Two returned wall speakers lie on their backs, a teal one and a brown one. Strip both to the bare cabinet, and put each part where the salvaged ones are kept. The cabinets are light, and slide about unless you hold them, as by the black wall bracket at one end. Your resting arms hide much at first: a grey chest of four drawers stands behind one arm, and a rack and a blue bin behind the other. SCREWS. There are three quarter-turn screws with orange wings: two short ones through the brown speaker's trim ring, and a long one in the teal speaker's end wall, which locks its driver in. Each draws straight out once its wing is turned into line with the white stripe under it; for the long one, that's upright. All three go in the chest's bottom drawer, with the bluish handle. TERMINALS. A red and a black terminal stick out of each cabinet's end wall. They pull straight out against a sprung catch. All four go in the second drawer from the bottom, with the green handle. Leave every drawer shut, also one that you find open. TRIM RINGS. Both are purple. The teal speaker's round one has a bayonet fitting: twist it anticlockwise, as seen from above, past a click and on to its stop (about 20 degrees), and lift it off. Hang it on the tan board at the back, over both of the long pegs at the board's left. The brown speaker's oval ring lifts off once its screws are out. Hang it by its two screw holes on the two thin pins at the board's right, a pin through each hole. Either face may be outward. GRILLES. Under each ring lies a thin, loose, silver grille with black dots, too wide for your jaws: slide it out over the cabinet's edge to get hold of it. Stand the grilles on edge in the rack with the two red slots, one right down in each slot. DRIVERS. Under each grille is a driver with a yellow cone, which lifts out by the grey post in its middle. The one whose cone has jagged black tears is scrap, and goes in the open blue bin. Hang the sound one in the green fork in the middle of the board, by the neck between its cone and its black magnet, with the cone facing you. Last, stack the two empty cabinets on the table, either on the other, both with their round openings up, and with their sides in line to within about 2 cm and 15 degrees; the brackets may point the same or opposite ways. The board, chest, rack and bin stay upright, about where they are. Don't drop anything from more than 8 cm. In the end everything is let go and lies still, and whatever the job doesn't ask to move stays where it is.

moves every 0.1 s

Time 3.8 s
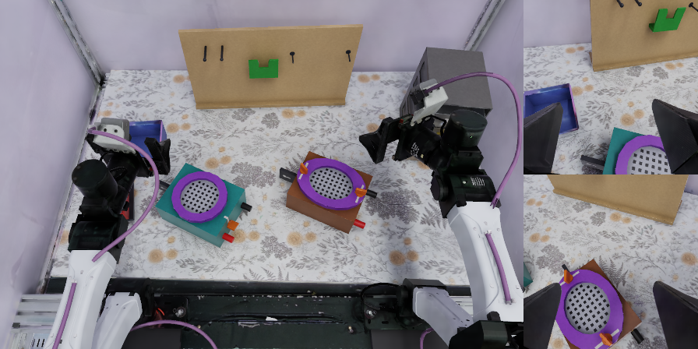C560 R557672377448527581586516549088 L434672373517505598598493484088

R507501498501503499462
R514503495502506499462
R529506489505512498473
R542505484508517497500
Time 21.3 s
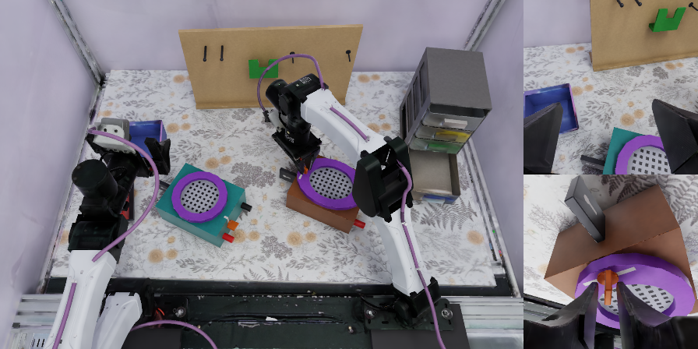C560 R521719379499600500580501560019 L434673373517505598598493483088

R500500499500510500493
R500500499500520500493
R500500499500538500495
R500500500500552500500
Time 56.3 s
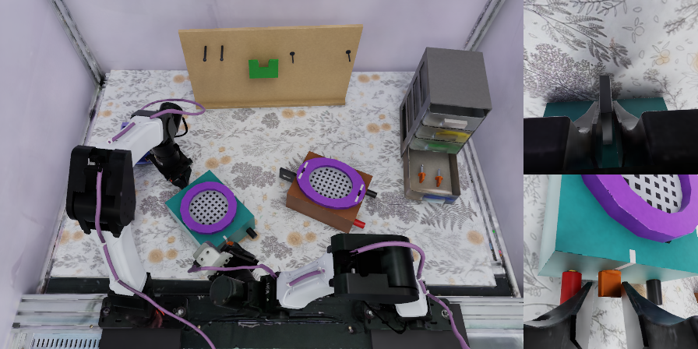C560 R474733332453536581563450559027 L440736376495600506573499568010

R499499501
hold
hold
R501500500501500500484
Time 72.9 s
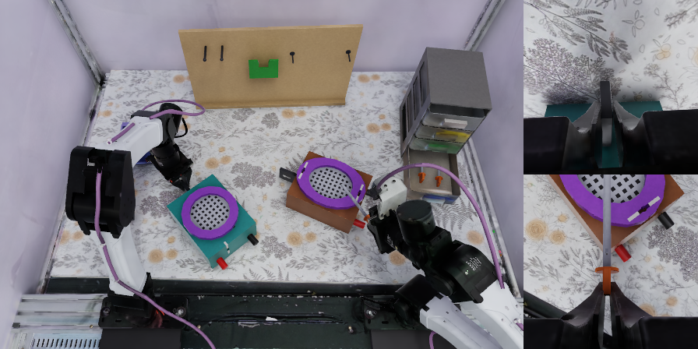C560 R556704336465561571588496547005 L440735375497600506574498568011

R515488508497484501495
R516484513499484502495
R526483520498486501495
R534483525498487501495
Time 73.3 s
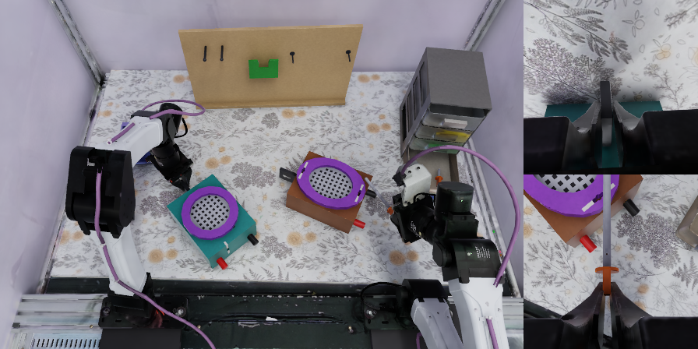C560 R570703341471566569591496542005 L440735375497600506574498568011

R547481532497489501495
R556480537498490501495
R561480541499491501495
R563480542500492501495
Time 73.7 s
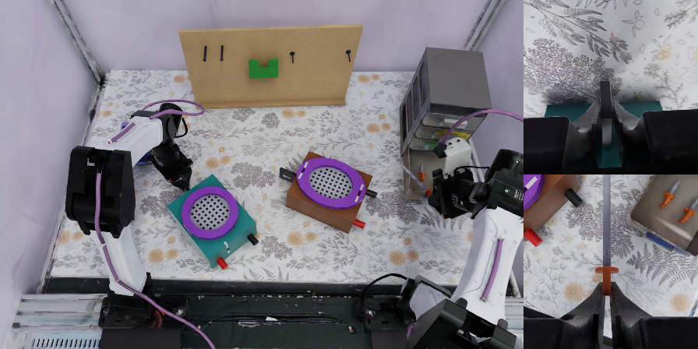C560 R593701351475575562593500538005 L440735375497600506574498568011

R558483540502494501495
R553484538504495501495
R542499532507496502495
R535512528508497503495
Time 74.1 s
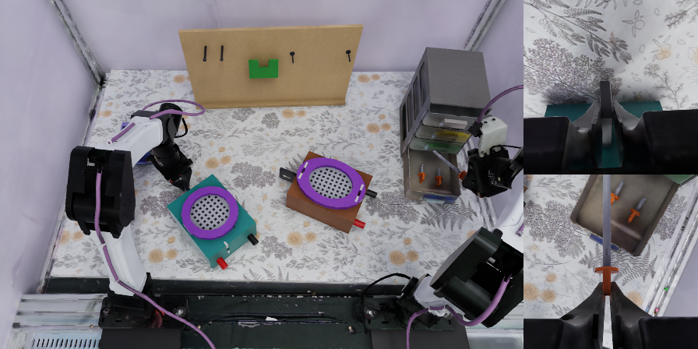C560 R612700361478577560593498536005 L440735375497600506574498568011

R526529520510498504495
R521539518512498504495
R511543516511498505495
R505538518510497505495
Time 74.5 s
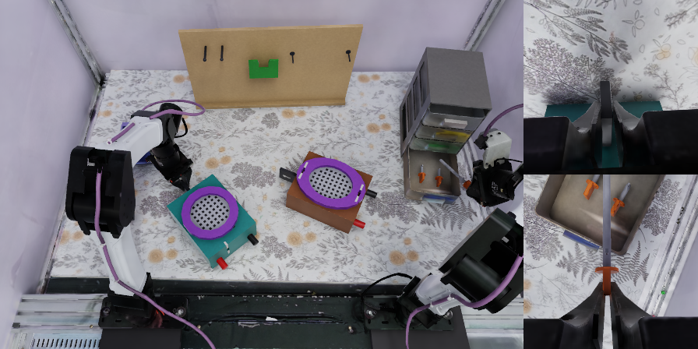C560 R619713361480576561594499533005 L440735375497600506574498568011

R499528525510496504495
R495523529510496503495
R490520534509497504495
R485519537508497505495
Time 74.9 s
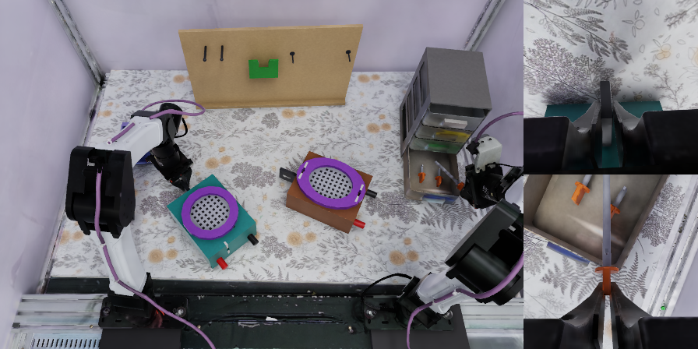C560 R619721366480574564594496534005 L440735375497600506574498568011

R485519538507498506495
R486519536505499506495
R487519529504499506495
R486518524503499506495
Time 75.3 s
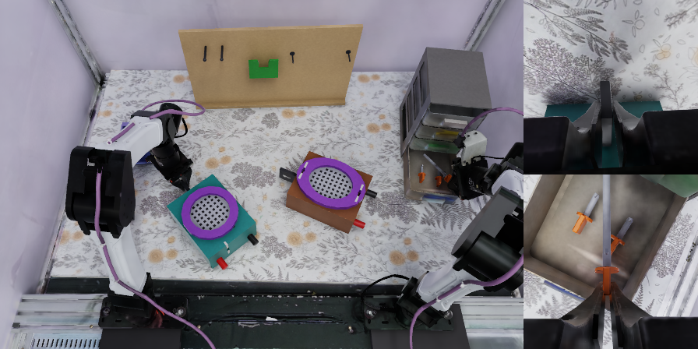C560 R616727374478573565593497536005 L440735375497600506574498568011

R489513516502499506495
R491508512502499505495
R493505508502499505514
R493503507503499505511
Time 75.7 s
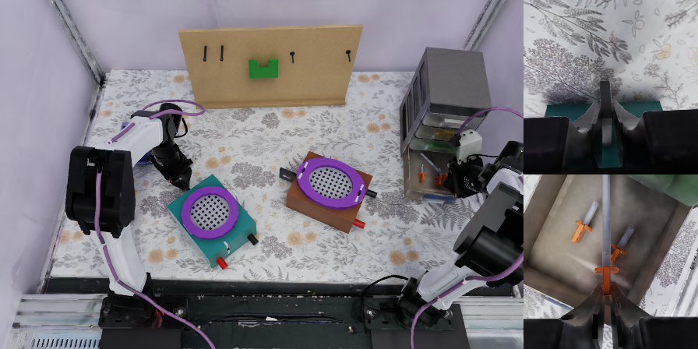C560 R615729376478572565594497535011 L440735375497600506574498568011

R493503506502498505510
R492504505502498505500
R492504504501498505500
R492502504502498505500
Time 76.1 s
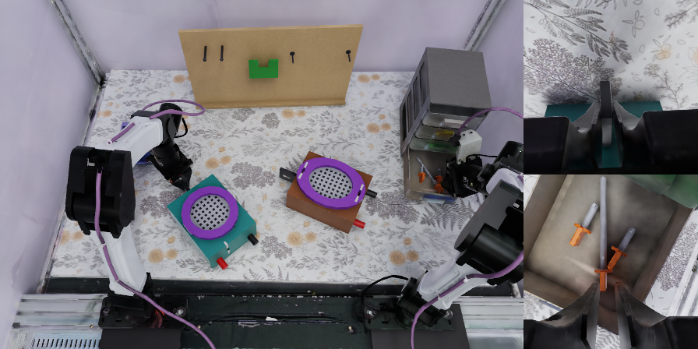C560 R615730377477572566594498535016 L440735375497600506574498568011

R493499503502498504500
R495498502502498503500
R497499500
hold
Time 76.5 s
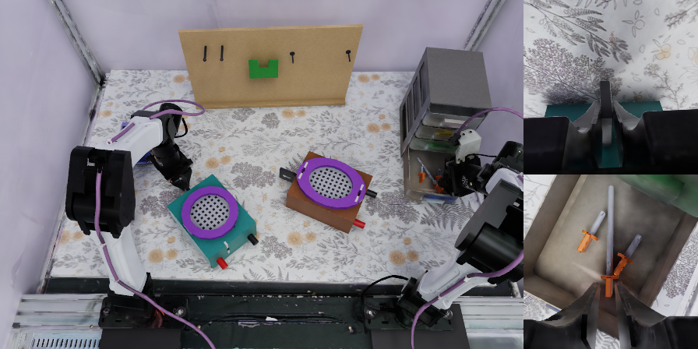C560 R613729378474570567593501536016 L440735375497600506574499568011

hold
hold
R501501499
R501501499
R501501499
R501501499
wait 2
R499491494498500500500
R497481489497500501500
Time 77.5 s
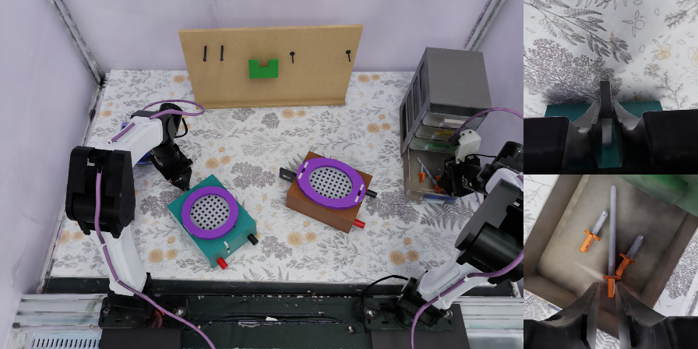C560 R612730377472570565593503537016 L440735375497600506574499568011

R497466484498501500500
R499449484501502498500
R500447477505507494508
R497455469507512493508
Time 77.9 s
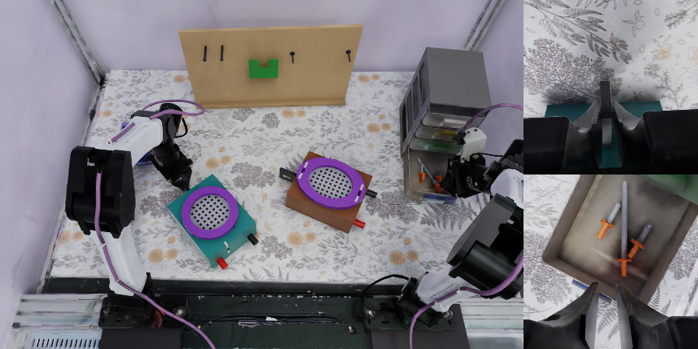C560 R610720372474570567594502535021 L440735375497600506574499568011

R492482460508520495507
R489507455508528498500
R495524465511533499500
R503525479514535498500
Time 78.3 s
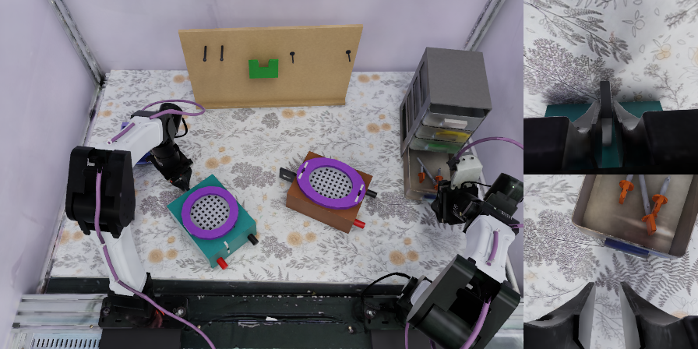C560 R603724356489566574599500514024 L440735375497600506574499568011

R514520499515531497500
R519515513516527497500
R519511520512520498500
R517510519509515498500
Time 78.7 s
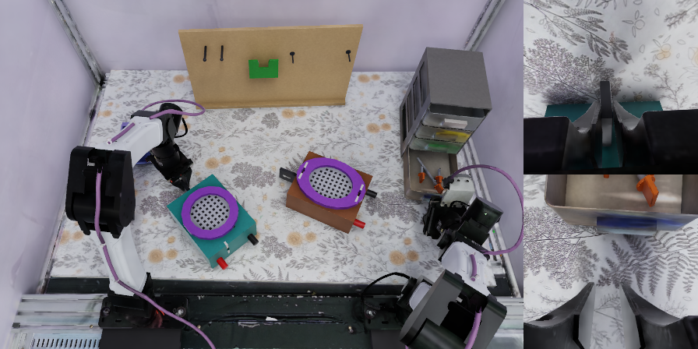C560 R602736354504562578600503493024 L440735375497600506574499568011

R516499516508511497500
R516490515508508495500
R514486512508506495500
R512487509506505495500
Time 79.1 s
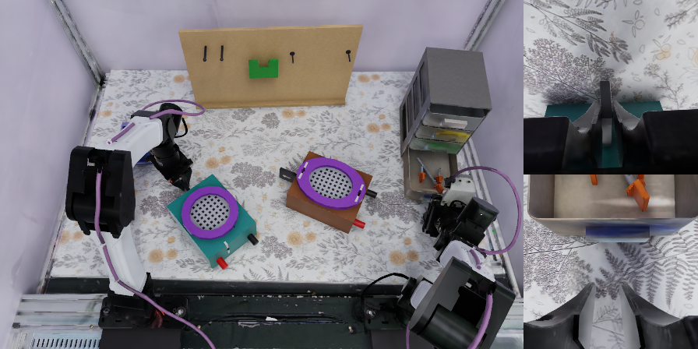C560 R604736357508560580599503488024 L440735375497600506574499568011

R510490507504504496500
R508492505503504496500
R507493504503503497500
R505494503502502498500
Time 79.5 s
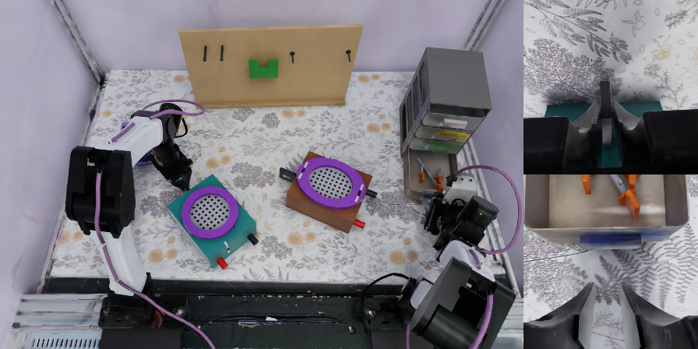C560 R606735358511558581599501486024 L440735375497600506574499568011

R504496502
R502497501
R501498501
hold
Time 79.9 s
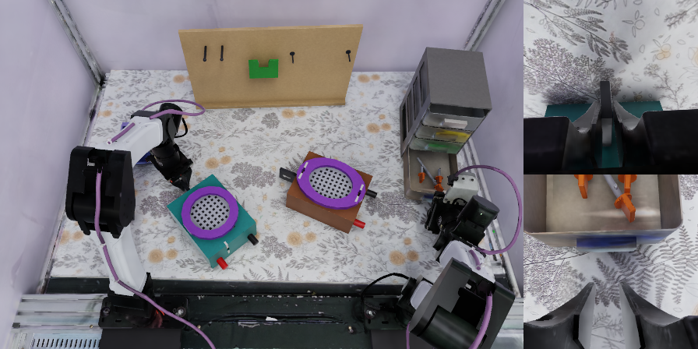C560 R606735358512557581599500485024 L440735375497600506574499568011

R503497509502500499500
R505497517
R507496526504500498500
R508494532505500498500
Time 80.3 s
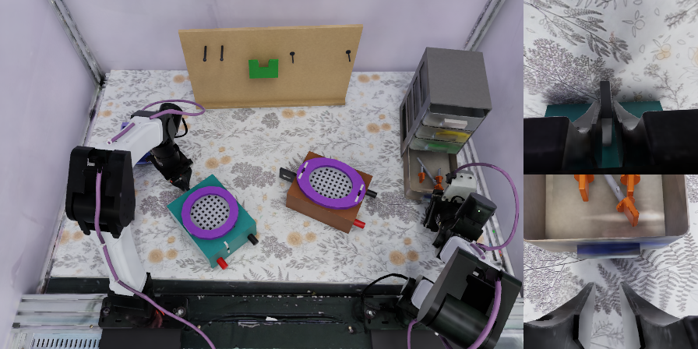C560 R606737361512558581599501485024 L440735375497600506574499568011

R511488543509501496500
R513484550512501496500
R514484555514501496500
R515484557516501496500
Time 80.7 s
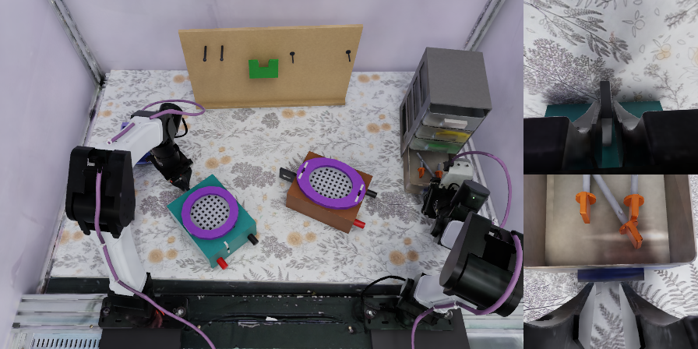C560 R608738372512554583599501485024 L440735375497600506574499568011

R514483558517501496500
R513482559518501495500
R512483553515500496500
R510485547513500496500
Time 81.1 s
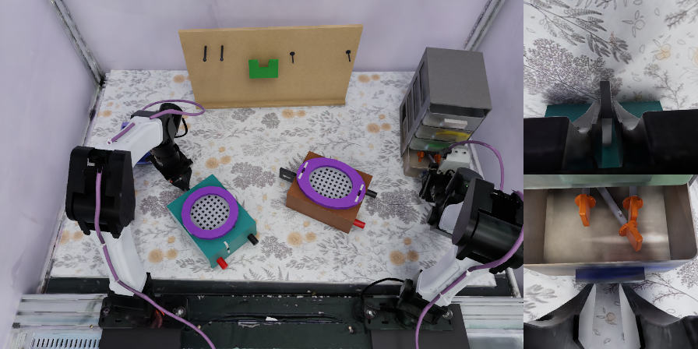C560 R610739385512547588599501485024 L440735375497600506574499568011

R509485539510500497500
R508485534509500497500
R507485530507500498500
R507486528506500498500
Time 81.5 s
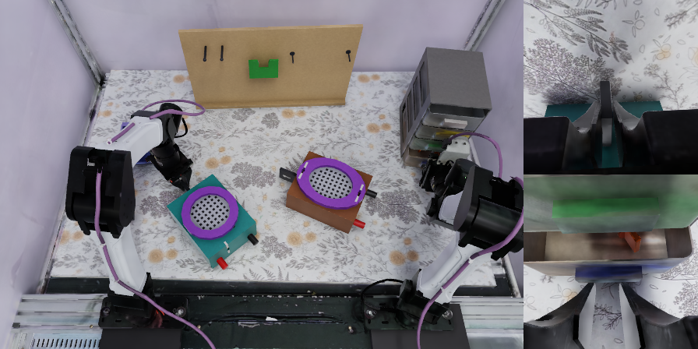C560 R611737392512542590599501486024 L440735375497600506574499568011

R505488522505500498500
R503491516504500498500
R502495510503500499500
R502496508
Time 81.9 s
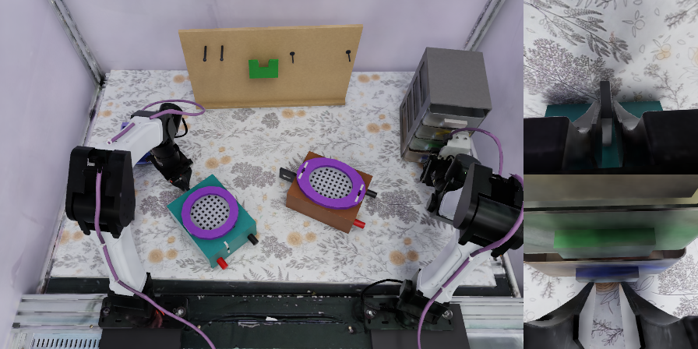C560 R611736395513540591599501486024 L440735375497600506574499568011

R502496508
R502496508
R501496507
R501496505
